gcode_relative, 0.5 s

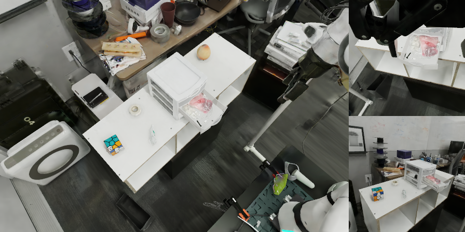R 355 -116 358, 11 25 -96, 38 -90 -20, 88. Camera 274 392 959, 35 -29 -89, -64 -77 0

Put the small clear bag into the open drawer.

G91 G1 X90.8 Y42.6 Z-25.8 A-8.6 B-0.4 C30.3 S88.2
